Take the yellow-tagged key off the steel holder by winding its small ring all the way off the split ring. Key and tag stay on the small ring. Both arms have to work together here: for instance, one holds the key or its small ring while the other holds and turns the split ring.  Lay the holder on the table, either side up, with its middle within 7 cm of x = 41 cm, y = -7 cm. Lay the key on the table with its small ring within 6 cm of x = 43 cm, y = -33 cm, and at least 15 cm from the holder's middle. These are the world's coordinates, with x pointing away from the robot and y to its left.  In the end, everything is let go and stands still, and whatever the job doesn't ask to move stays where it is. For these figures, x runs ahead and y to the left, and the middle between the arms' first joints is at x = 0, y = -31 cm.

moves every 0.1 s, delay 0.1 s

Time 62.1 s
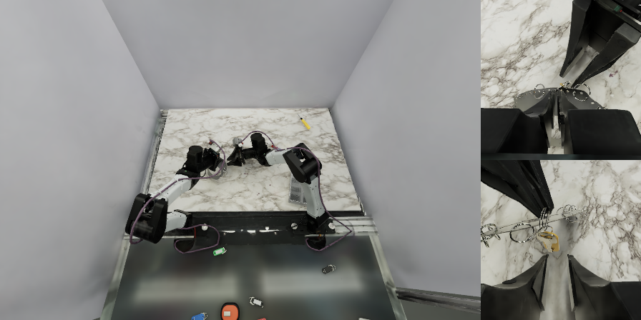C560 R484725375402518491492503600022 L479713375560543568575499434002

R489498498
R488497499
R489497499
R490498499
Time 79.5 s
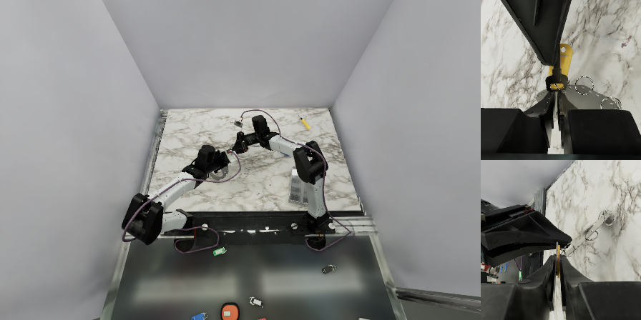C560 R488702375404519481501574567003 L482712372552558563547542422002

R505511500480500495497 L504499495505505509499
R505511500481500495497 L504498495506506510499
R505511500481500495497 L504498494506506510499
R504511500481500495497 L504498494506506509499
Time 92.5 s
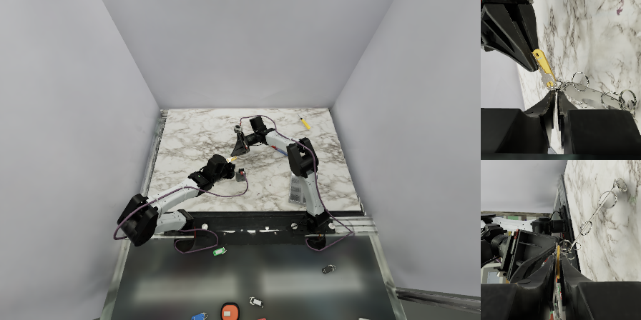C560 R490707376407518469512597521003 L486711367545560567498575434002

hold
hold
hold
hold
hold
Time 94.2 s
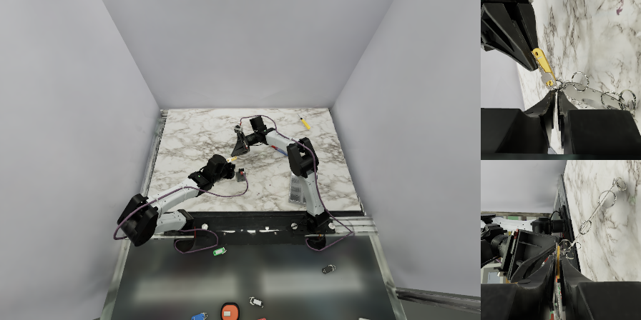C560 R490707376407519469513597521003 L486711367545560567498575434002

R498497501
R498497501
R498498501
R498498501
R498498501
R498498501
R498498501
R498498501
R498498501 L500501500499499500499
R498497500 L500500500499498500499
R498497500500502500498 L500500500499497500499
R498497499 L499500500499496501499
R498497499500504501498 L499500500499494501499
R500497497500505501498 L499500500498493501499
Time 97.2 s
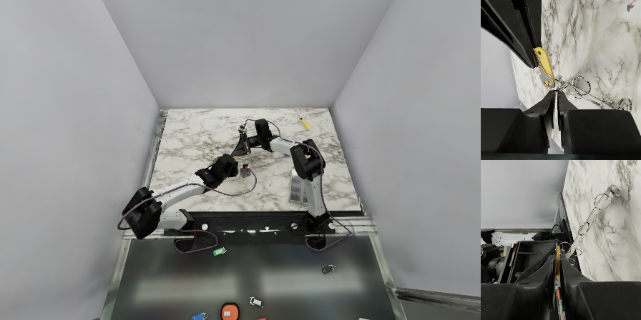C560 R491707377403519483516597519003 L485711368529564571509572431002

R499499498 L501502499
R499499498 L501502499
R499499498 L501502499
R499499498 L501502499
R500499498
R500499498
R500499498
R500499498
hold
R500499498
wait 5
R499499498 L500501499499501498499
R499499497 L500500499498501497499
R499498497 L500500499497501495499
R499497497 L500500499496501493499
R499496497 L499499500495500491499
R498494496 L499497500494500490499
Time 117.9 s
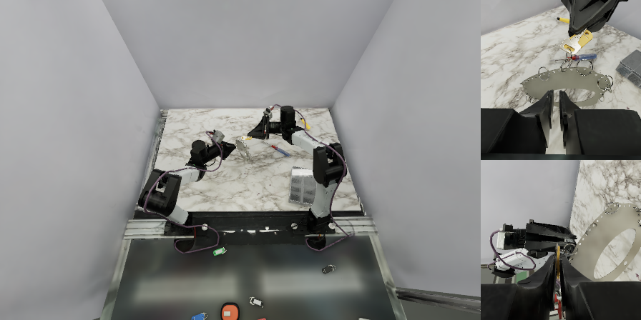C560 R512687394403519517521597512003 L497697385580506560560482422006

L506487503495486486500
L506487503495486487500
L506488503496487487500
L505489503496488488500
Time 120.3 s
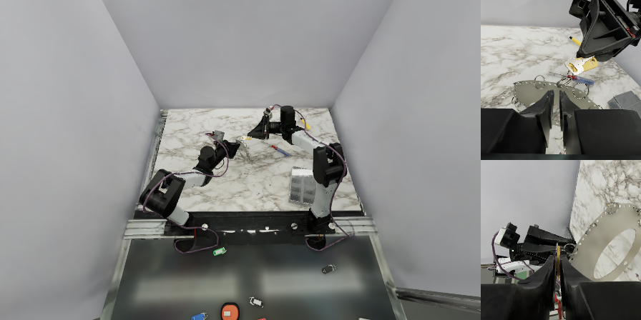C560 R512687394403519517521597512003 L500694387563500578571459443006

L504498507
L505496508
L505493509
L506492510
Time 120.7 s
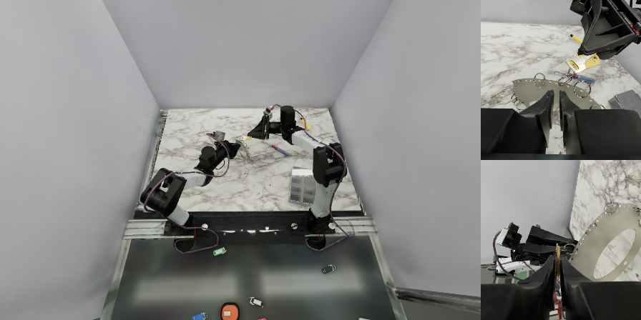C560 R512687394403519517521597512003 L501696387563501578571458443006

L505493508
L504494507
L503494506
L502493505
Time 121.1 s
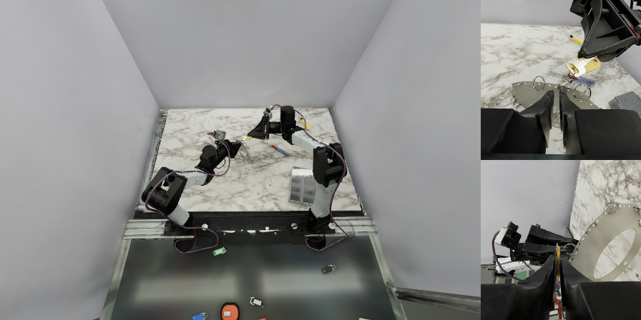C560 R512687394403519517521597512003 L502696388563501578571458443006

L503493505
L503493505
L502494505
L501498503
L500502501
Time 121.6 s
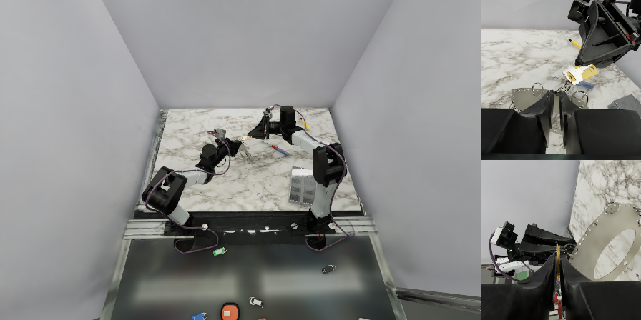C560 R512687394403519517521597512003 L502693389563499578571459442006

L500502500
L500502500
hold
hold
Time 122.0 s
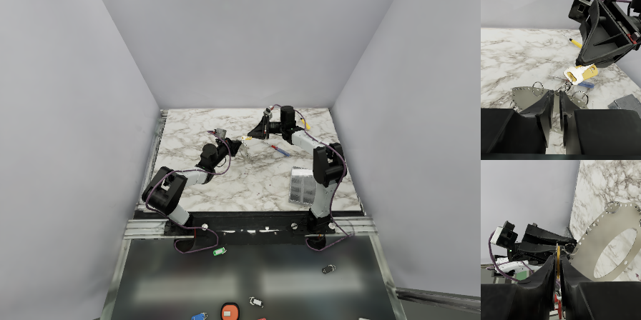C560 R512687394403519517521597512003 L502694389563500578571459443006

hold
hold
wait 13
L500500500501500500494
L500500500501500500494
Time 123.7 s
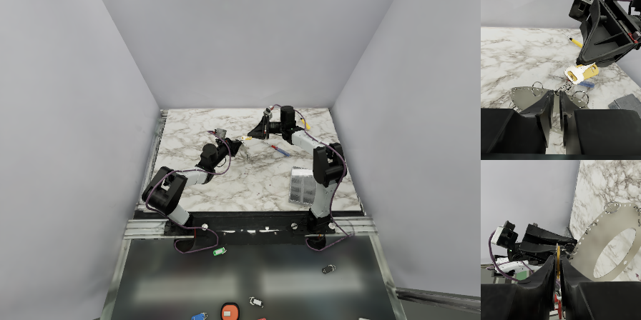C560 R512687394403519517521597512003 L502694389563500578571459443005

hold
hold
hold
hold
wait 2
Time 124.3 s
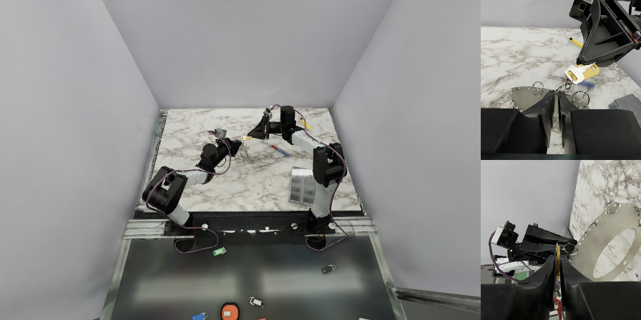C560 R512687394403519518521597512003 L502694389563500578571459443004

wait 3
L499498499501502504497
L499498499501503507497
L499497498502505511497
L498496498502506513497
L498496497502506514497
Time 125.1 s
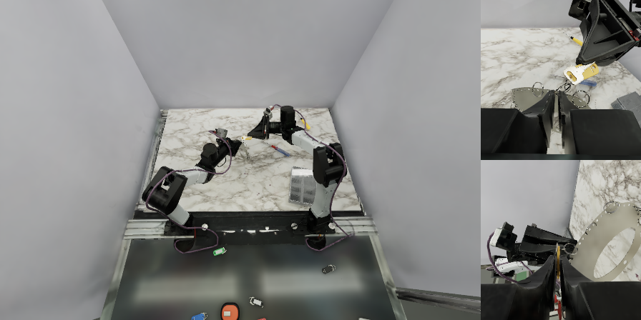C560 R512687394403519518521597512003 L503694390564502577572463441004

L498496496502507514497
L497496497502507515497
L497495498502507515497
L496495498502506515497
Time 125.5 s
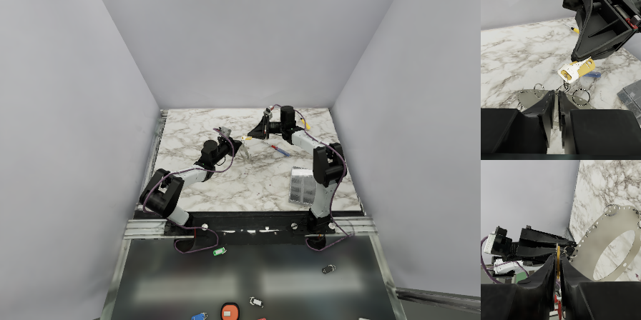C560 R512687394403519518521597512003 L504694389567508573572473437004

L496495498503506515497
L495495497503506515497
L495495497503506515497
L495495497503506515497
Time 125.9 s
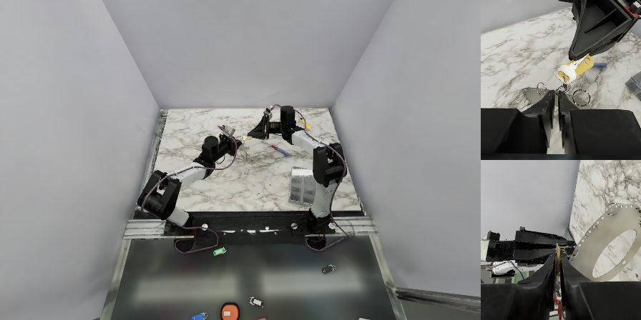C560 R512687394403519518521597512003 L504694389569515571572484433004

L495495497503506515497
L496495497503506515497
L496495496504506515497
L496494496504507515497
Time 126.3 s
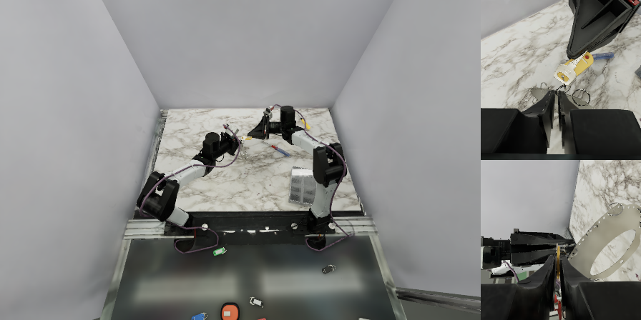C560 R512687394403519518521597512003 L503693389570522568571496429004

L496494495504506515497
L496495496504506516497
L497495495504506516497
L498495494504506516497
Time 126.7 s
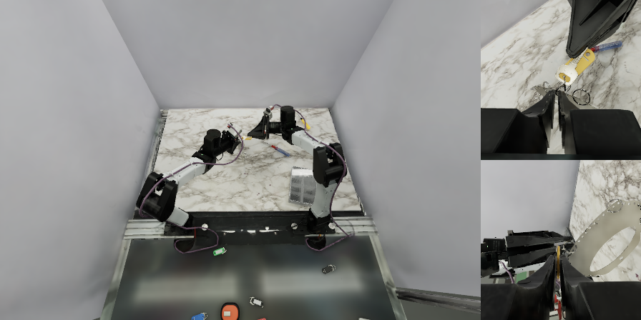C560 R512687394403519518521597512003 L503693390569528567568508427004

L499495493504506516497
L498495494503505512497
L497495495502503508497
L496495495501502504497
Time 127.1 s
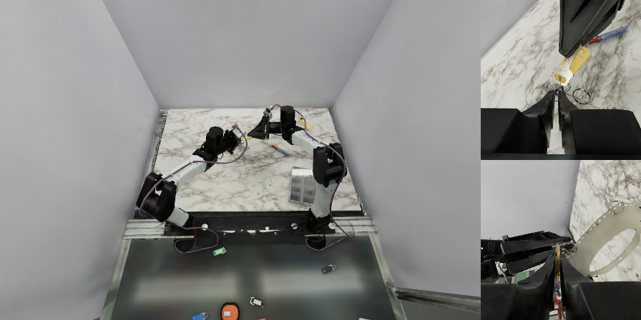C560 R512687394403519517521597512003 L503693389569534564562519424004

L497495495
L497495495
L497495495
L498496496
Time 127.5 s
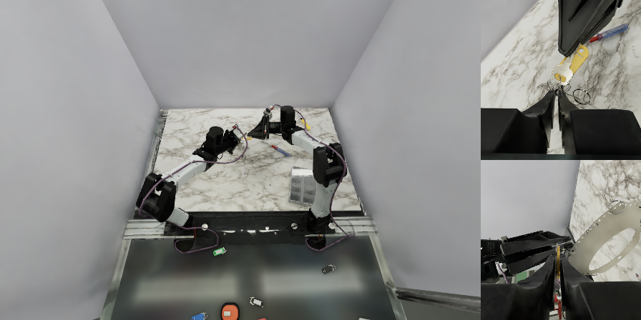C560 R512687394403519517521597512003 L503693389568535564561521423004

L499496497
L500497499
hold
hold
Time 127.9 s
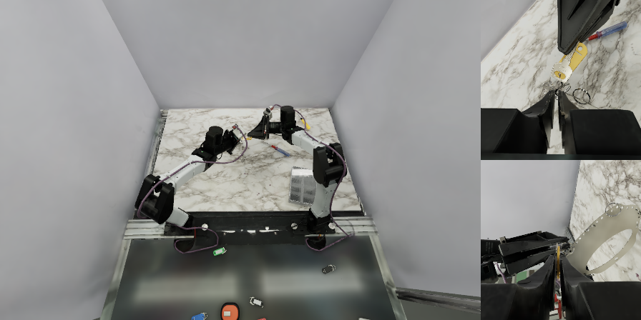C560 R512687394403519517521597512003 L502692388568536564560521423004

hold
hold
hold
hold
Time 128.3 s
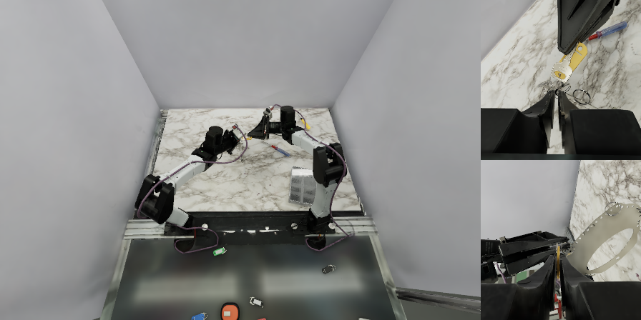C560 R512687394403519517521597512003 L502692388568537564560521423004

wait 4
L500498500502500504497
L500498500503501507497
L501497500504502511497
L502498499505503513497
L501500499505502514497
L500503499505502514497
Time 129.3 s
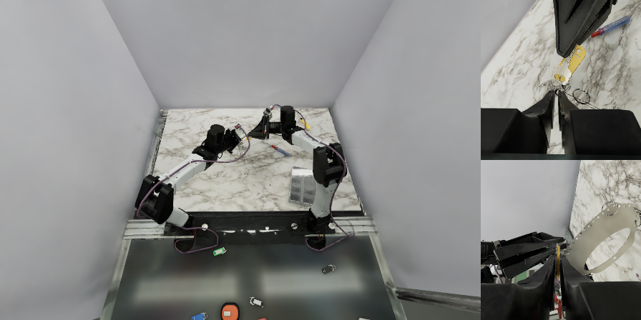C560 R512686394403519517521597512003 L503691388566540564557529423004

L501503499505502514497
L501502500505502515497
L501503500505502516497
L502503501506503516497
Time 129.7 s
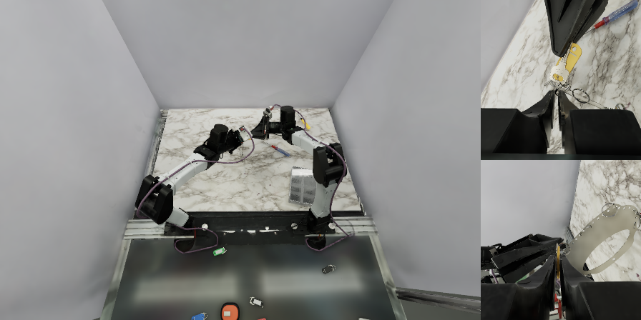C560 R512686393403519517521597512003 L503690387562545565551539424004

L502504502505502514497
L502505502505502512497
L502505501503502509497
L503505501502501507497
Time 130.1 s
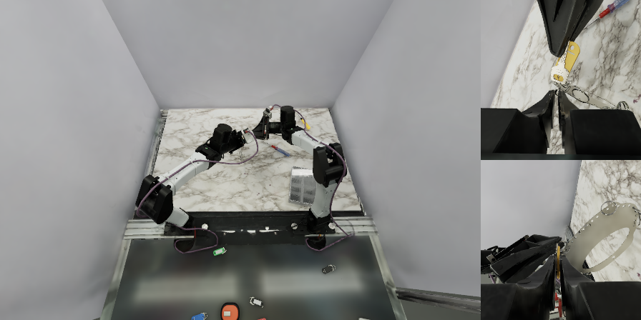C560 R512686393403518516520597512003 L502690387558548566545549425004

L503505500501501505497
L504505500500501504497
L503505500500501503497
L503505500
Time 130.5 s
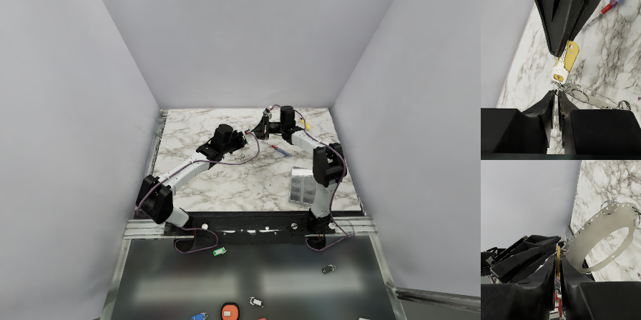C560 R511686393403518516520597512003 L502690387556549566542552426004

L504505500
L504505500
L503505500
L502504499
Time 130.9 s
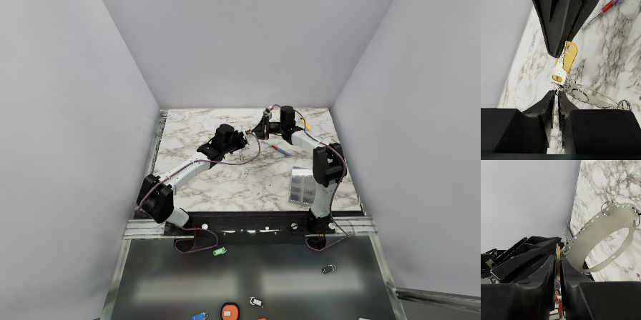C560 R511686393403519517521597512003 L503690388555550567541553426004

L501502499
L500502499
L500502499
L500502499
hold
L500502500
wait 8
L501502499499500499497
L502502498498500498497
L503502498498500497497
L504503497497500497497
L504503497497500496497
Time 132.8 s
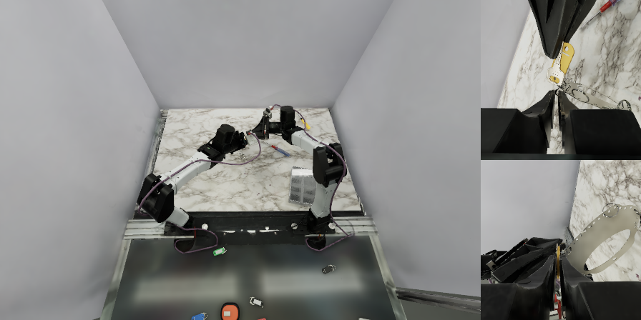C560 R512687394403519517521597512003 L503691388555551566541553425004

L505502496497500495497
L505501496497500495497
L504501496498500495497
L503501497498500496497
